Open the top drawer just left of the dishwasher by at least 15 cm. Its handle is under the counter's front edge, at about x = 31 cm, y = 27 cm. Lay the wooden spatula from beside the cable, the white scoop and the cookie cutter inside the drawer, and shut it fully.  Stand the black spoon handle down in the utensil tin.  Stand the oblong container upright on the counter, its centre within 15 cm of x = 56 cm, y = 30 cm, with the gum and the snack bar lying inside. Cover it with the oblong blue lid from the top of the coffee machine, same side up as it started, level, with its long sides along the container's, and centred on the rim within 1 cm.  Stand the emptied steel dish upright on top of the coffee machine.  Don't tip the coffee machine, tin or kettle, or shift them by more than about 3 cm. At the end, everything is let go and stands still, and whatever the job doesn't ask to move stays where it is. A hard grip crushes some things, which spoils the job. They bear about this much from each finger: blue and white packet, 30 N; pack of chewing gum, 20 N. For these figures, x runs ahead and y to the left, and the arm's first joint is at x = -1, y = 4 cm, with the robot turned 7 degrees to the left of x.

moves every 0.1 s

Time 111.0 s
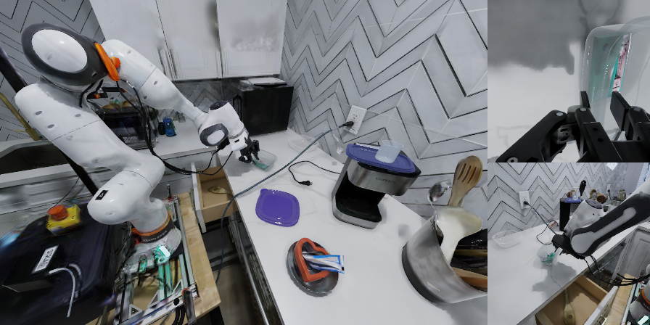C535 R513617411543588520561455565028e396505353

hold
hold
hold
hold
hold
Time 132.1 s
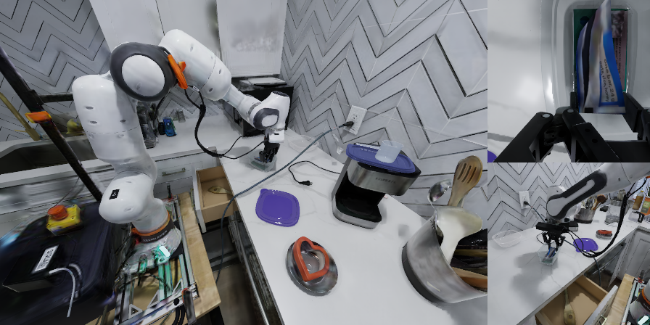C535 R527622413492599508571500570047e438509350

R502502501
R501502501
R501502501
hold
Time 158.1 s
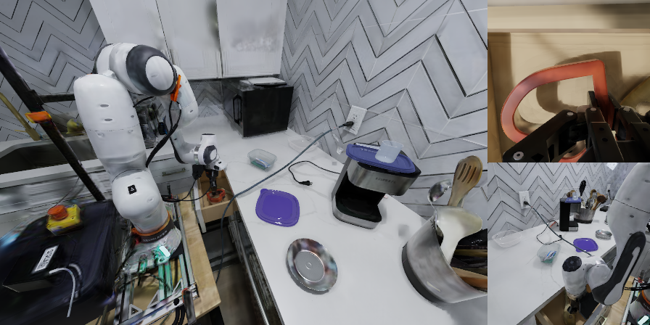C535 R452670406498598479469520593013e429508360

R498501499
R498501499
R499501499501500500540
R499500500501500500540
R500500501501500500540
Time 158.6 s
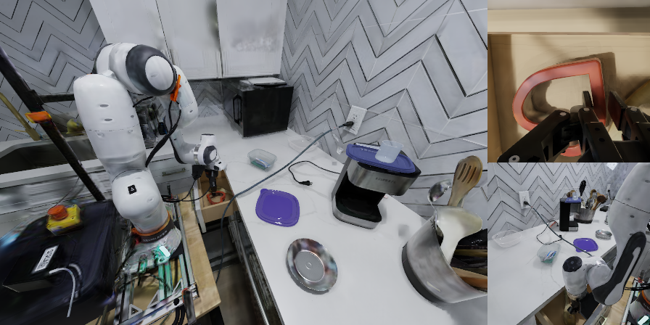C535 R451670405498598478469520593027e429508360

R500500501501500500540
R500501501501500500538
R499501501501500500529
R499501501501500500520
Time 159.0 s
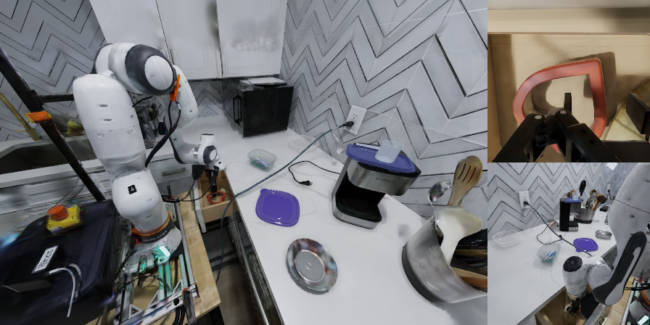C535 R451670405498598479469520593063e429508360

R500501501501500500512
hold
hold
hold
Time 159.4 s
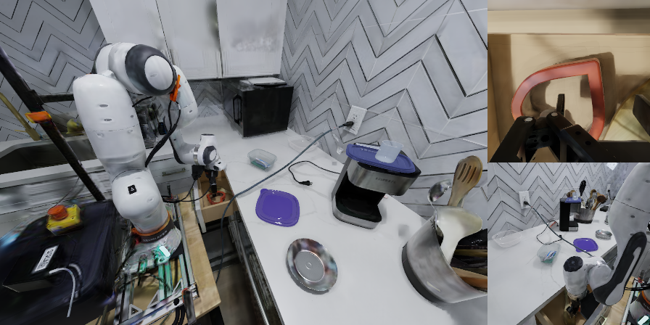C535 R451670405498598479469519593070e428508360

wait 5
R500495501
R500491502
R499477504498500500500
R498465505496500499500
R499449506492499499500
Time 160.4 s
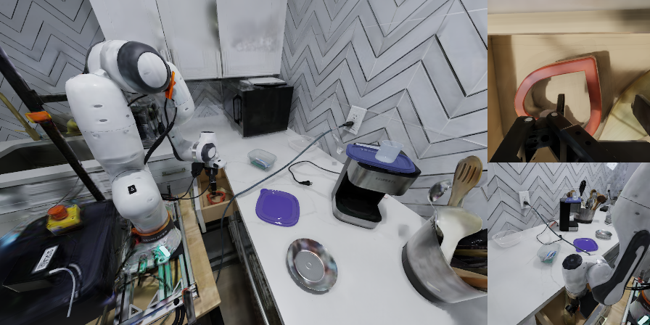C535 R451665406498598478471521594070e425507357

R500437508490498498500
R500427509486498498500
R500422509483499498500
R502420508482500499500
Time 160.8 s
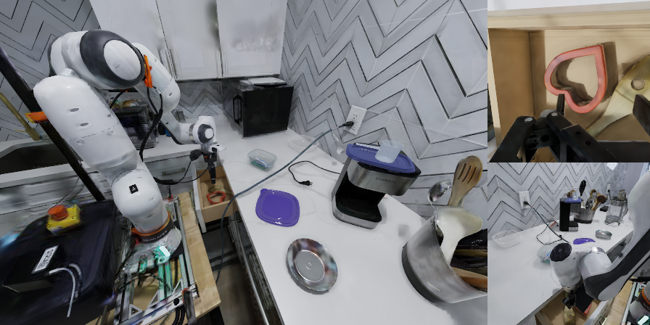C535 R453646408503593465472535589070e414504350

R505421507483502499500
R513427501488505500500
R520432495492508500500
R531437486499510499500
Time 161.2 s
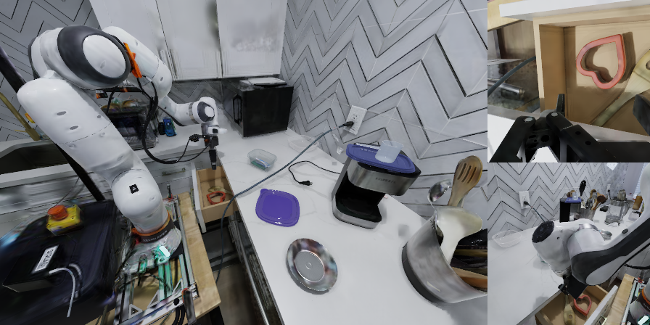C535 R458624408504589454478545586070e408503345

R540439480503511499500
R544440475507511499500
R544439473508511499500
R543440474509511499500
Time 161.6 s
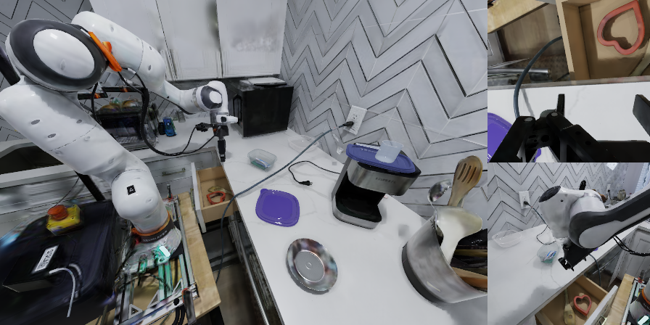C535 R473608400503592460492540591070e402503338

R542440475509511499500
R541441476510511499500
R542442477510511500500
R542442478510510500500
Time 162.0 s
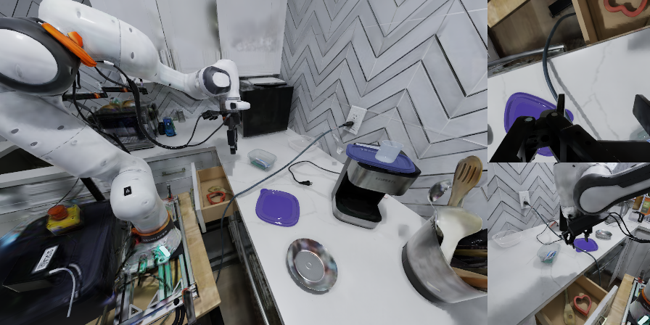C535 R488590392504595469507531595070e397503333

R542443479510510500500
R543443480510510500500
R543443480510510500500
R545445480510510501500
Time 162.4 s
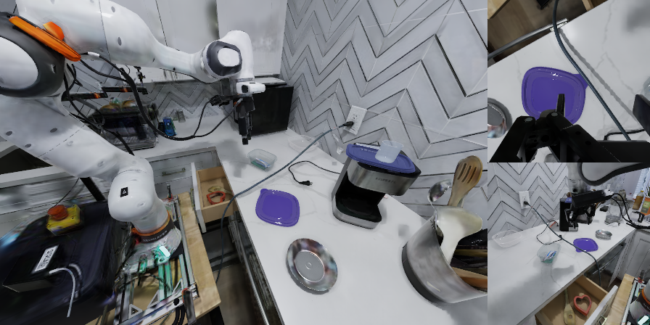C535 R502574383507597478520520596070e397503332

R547446480510510501500
R545457482509509501500
R544468485507508501500
R542476487506506502500
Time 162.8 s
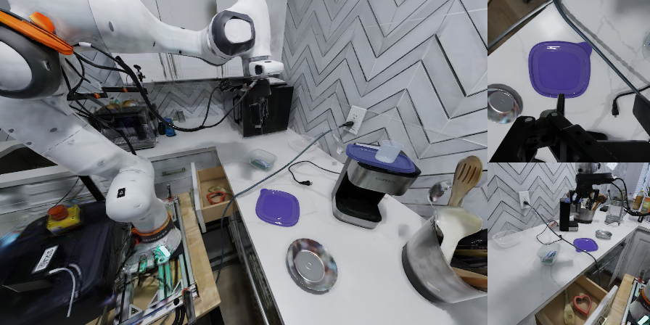C535 R515560375510599486532510594070e400503333

R530486494504503503500
R531488493504503502500
R534489490504504501500
R540488486505505500500
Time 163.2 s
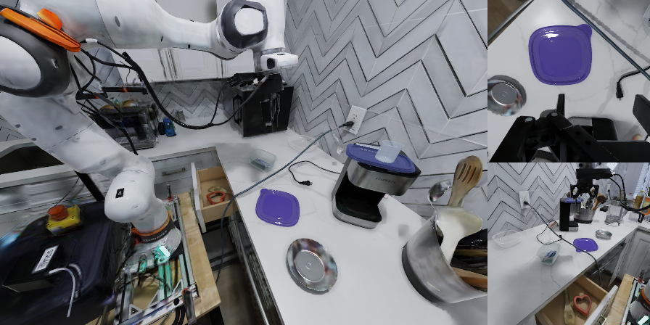C535 R524556370511599488539507592070e405502334

R535490489504503501500
R538491489505503500500
R541490489505503499500
R546489487505504498500
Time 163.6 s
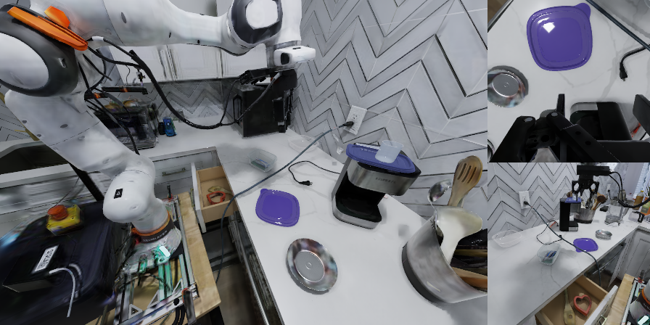C535 R533553364513599491545503589070e409502335

R538491490504503499500
R540491490505503499500
R542490489505503499500
R547489485505504498500
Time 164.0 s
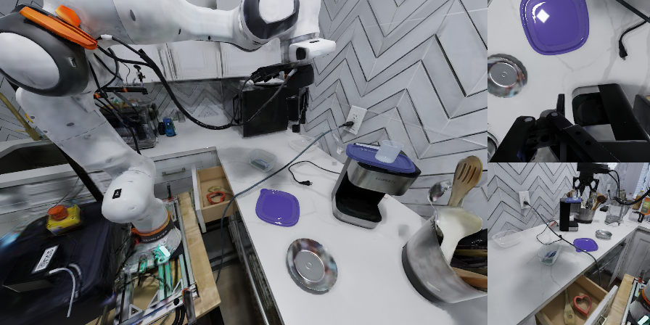C535 R542550358516598493551498586070e415502336

R540491489504502499500
R542491488504502499500
R544491488505503498500
R548489485505504497500
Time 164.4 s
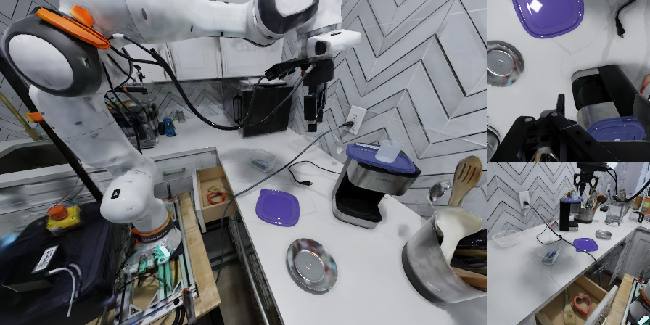C535 R552547352519598495556493583070e421503337

R541491489504502498500
R542491488504503498500
R545491487505503498500
R549489484505504497500
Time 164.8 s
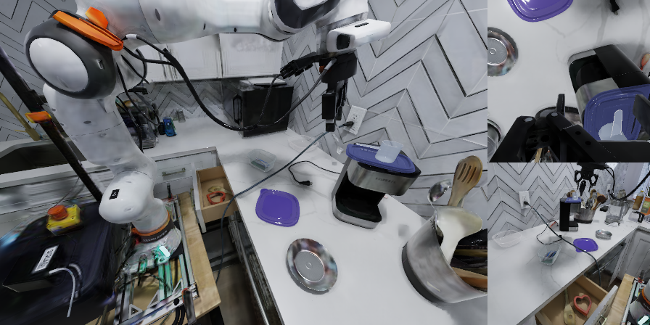C535 R562544346523597497561488579070e429504338

R542492488504503498500
R545493489504503498500
R549493491504504498500
R551493490504505497500
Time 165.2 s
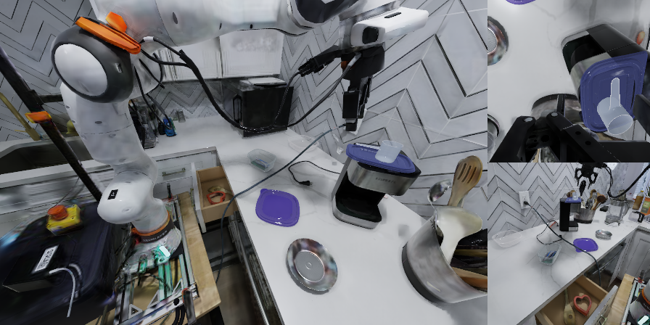C535 R570542342526597498564484575070e436506338

R543496493503504498500
R540498497503504499500
R537499500503504499500
R534499502503504499500
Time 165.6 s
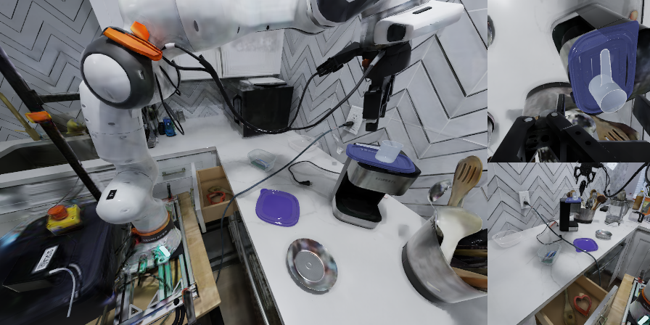C535 R582540338530595499568480571070e445510339

R530500502503504500500
R525500502503503500500
R521501502503502501500
R518501503503502501500
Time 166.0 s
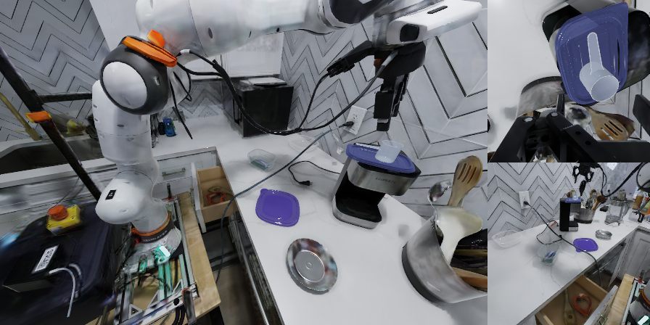C535 R587540337532595499570477567070e451513339

R516502503502502501500
R516502504502502501500
R515503504502501502500
R513503504502501502500
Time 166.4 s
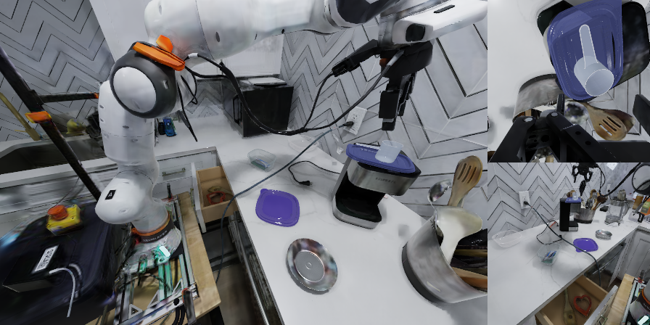C535 R590539337533595499572476566070e454515340

R510503504
R508503504
R505503504
R504503504502499502500
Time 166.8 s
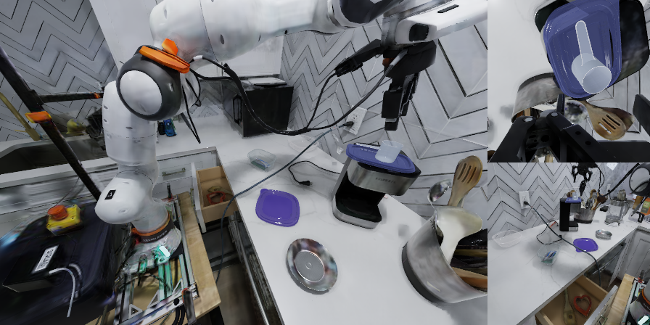C535 R592539337532595499572476565070e456517340

R504504504502499502500
R505502503
R504500502
R503498501
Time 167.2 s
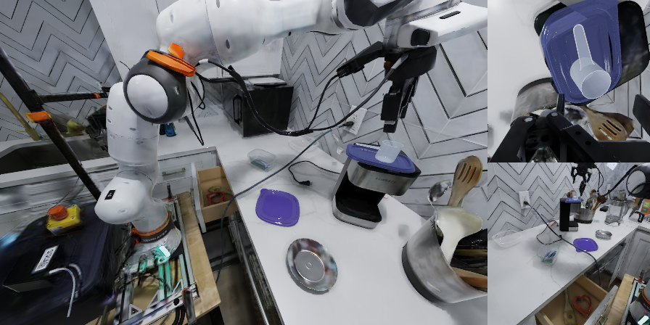C535 R593541338531595500573476564070e459518340

R501497500
R499497500
R499498499
hold
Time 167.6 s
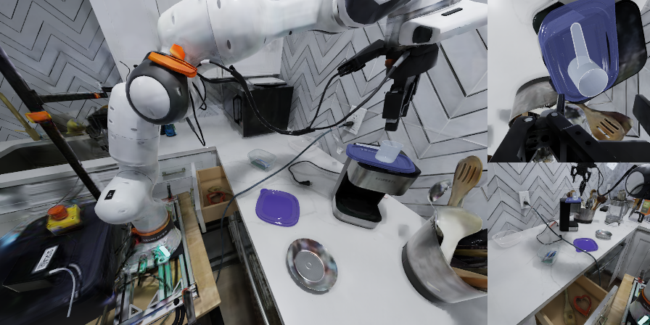C535 R593540338531595500572476565070e459519340

hold
hold
hold
hold
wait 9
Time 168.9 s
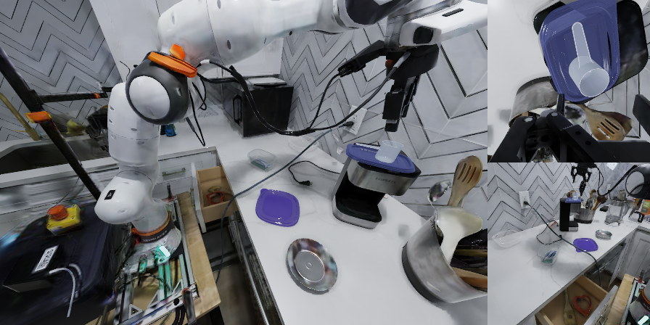C535 R593541338531595500572476565070e459519340

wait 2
R500503501
R501506501500499501500
R504515501500499502500
R508523502499498503500
R512531502499498503500
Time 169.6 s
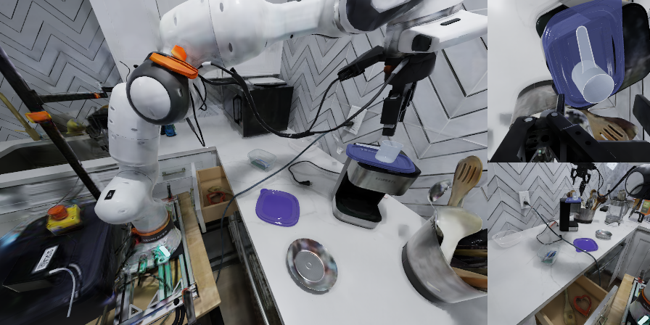C535 R593545338528596501572478566070e460519340

R515534502499498503500
R514527502
R514522501
R513517501
